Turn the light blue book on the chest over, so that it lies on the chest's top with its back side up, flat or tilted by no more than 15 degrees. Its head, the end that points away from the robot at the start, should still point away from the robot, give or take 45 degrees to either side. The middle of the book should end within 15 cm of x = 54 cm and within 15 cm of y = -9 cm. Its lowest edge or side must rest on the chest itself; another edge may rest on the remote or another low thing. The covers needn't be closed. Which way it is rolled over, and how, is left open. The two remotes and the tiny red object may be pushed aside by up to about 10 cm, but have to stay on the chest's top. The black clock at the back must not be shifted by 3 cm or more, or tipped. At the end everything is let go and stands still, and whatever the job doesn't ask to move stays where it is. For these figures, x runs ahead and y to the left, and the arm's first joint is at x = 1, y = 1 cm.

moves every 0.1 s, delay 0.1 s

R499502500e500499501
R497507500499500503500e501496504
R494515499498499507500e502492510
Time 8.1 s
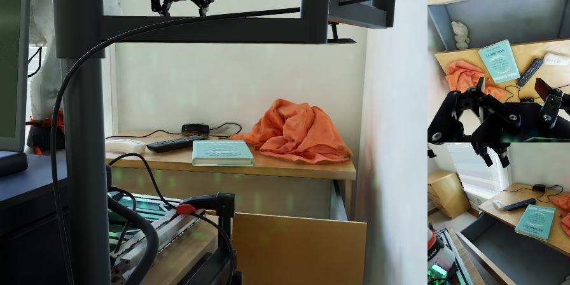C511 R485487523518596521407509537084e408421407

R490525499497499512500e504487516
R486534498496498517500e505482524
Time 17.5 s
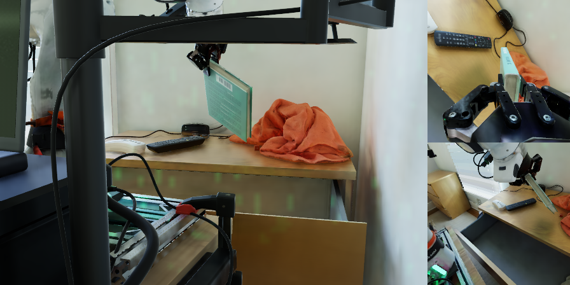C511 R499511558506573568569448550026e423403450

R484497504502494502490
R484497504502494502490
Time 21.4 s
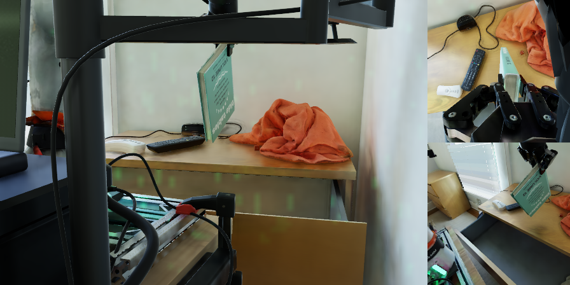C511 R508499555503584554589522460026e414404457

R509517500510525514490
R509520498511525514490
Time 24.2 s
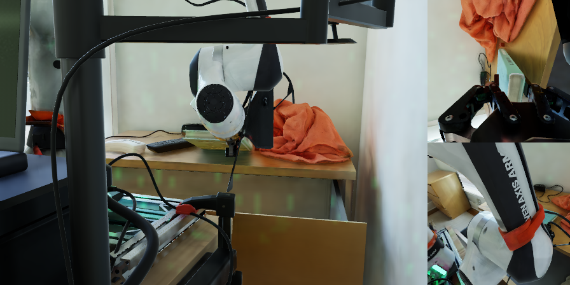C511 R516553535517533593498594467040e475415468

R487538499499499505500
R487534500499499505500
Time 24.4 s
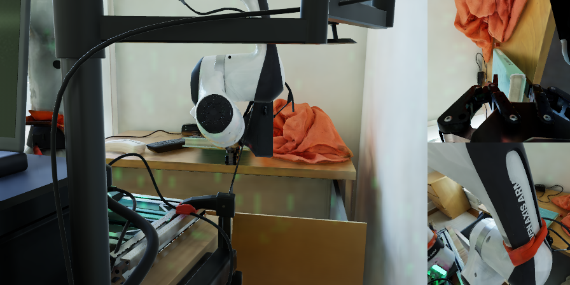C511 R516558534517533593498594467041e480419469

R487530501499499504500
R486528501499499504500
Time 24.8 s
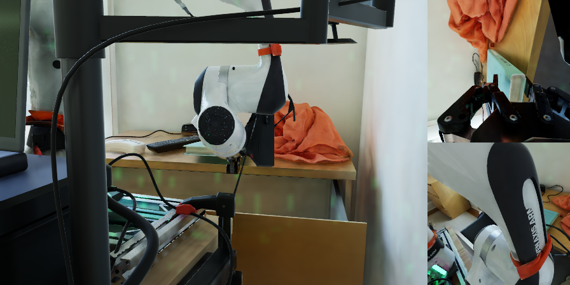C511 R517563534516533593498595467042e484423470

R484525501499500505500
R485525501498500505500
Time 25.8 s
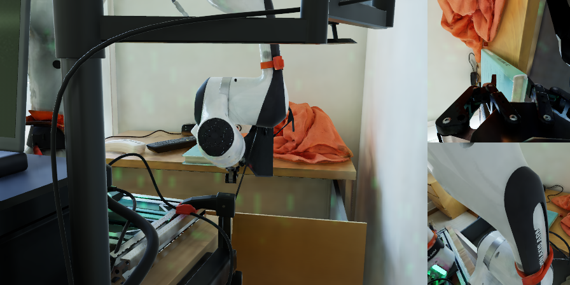C511 R515569534516533593496594467046e489427471

R491504502
R495501501
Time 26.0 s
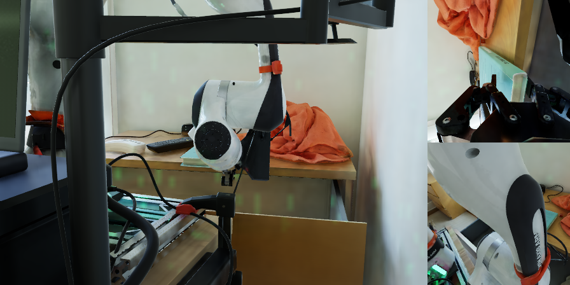C511 R513569535515533593495594467046e490428471

hold
hold
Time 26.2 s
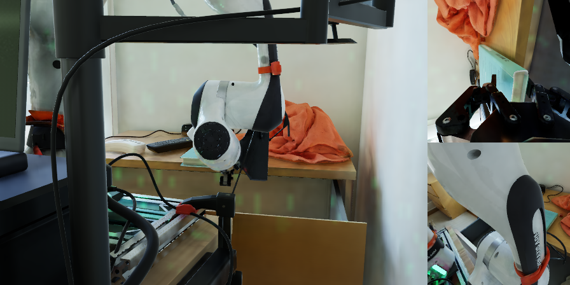C511 R512569535514533593495594467046e490428472

hold
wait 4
R500499495499500500524
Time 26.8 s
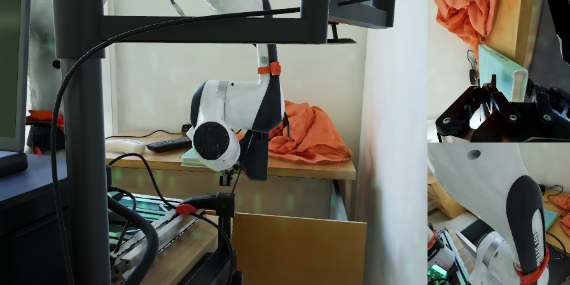C511 R512569535515533593495594467046e490428472

R499497490499500500524
R498492479499500500534
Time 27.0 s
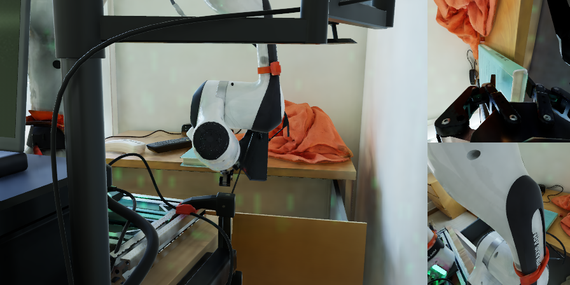C511 R512570534515534593494594467057e489428471

R496489472499500500526
R495486470500499500517
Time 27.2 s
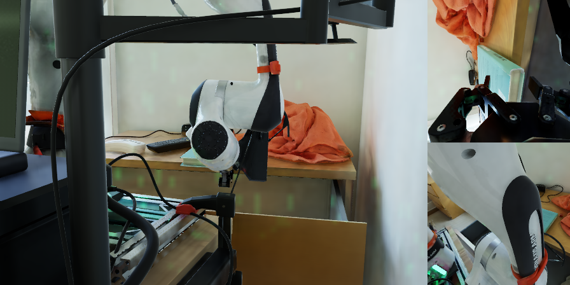C511 R512570532515534593494594466070e489427471

R494473468501499500509
R494461467
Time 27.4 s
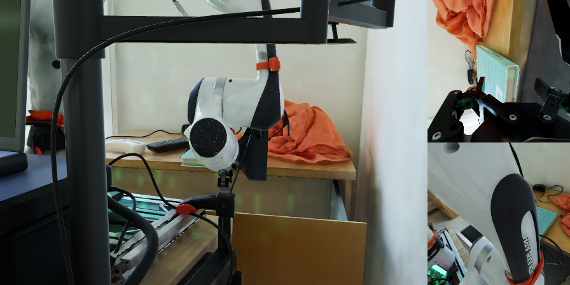C511 R512568527515536592495593465083e487425469

R495465476
R496471486
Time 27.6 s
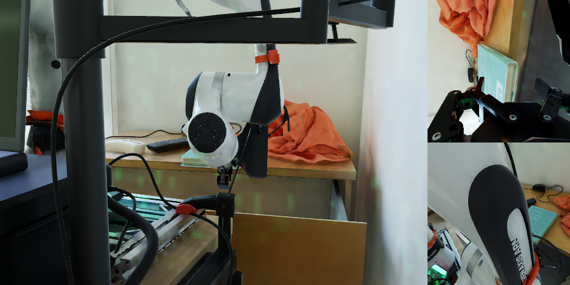C511 R511564522516536592496593464083e484422466

R496481495503500502500
R496489499502499503500
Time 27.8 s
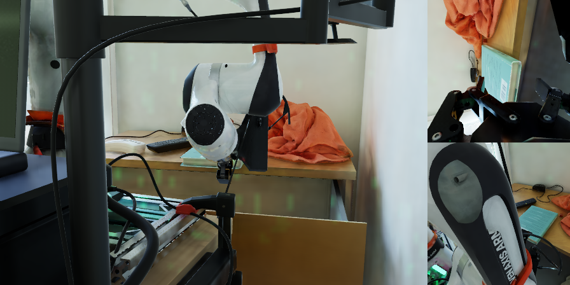C511 R511561521517535592497593465083e481419465

R497493499502499503500
R498495499502499503500
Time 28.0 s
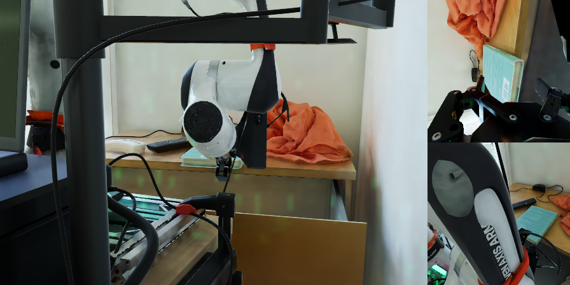C511 R510561521516535592496594465083e481419465

R500495499502499502500
R501496499
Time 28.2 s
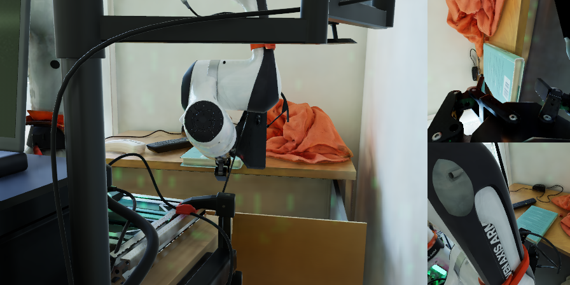C511 R510560521515535592495594465083e480418464

R502496499
R502498500
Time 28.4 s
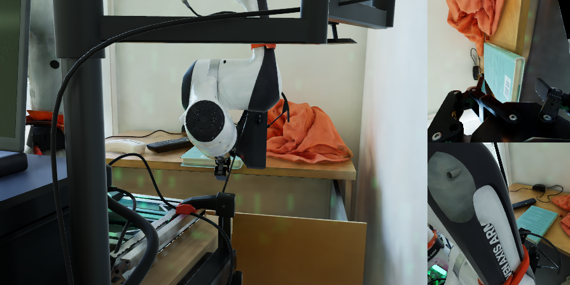C511 R510560521515535593495594466083e480418464

hold
hold
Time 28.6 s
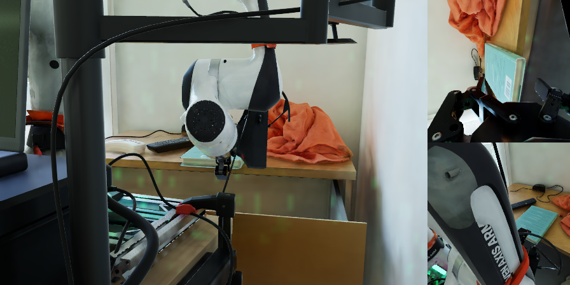C511 R510559521515534593495594466083e480418464

hold
hold
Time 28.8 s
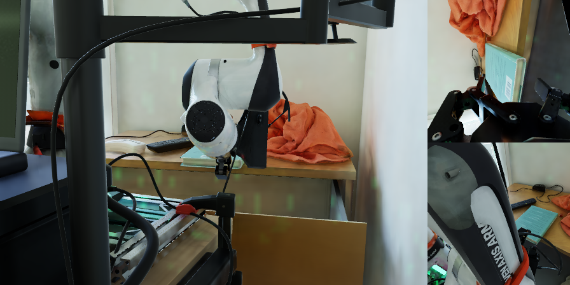C511 R510559521515534593495594466083e480418464

hold
hold
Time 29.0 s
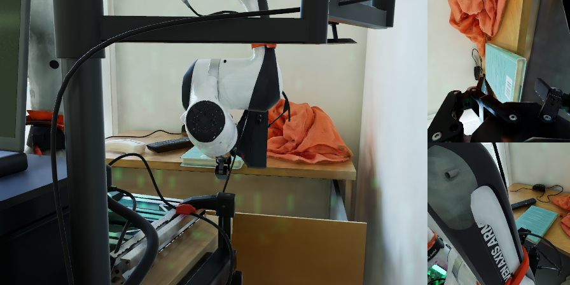C511 R510559521515534593495594466083e480418464

hold
hold
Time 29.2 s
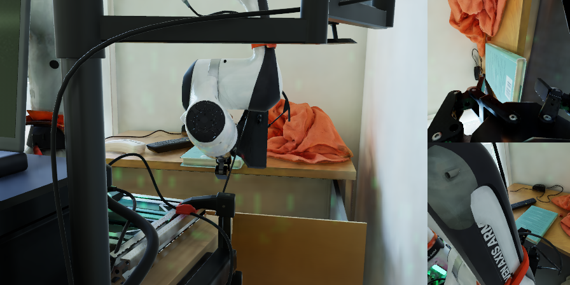C511 R510559521515534593495594466083e480418464

hold
hold
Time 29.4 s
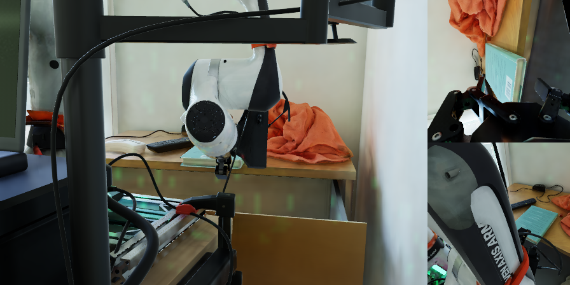C511 R510559521515534593495594466083e480418464

hold
hold
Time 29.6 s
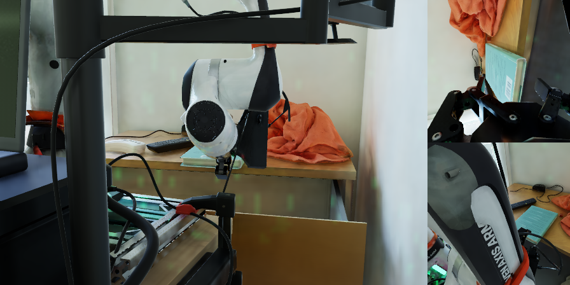C511 R510559521515534593495594466083e480418464

hold
hold
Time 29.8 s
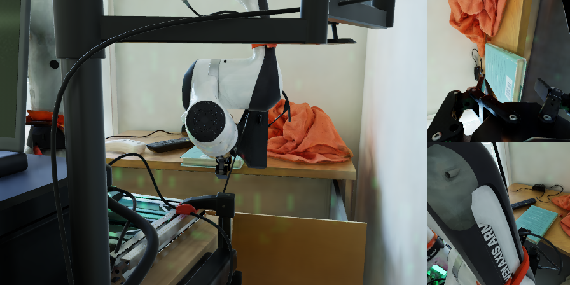C511 R510559521515534593495594466083e480418464

done
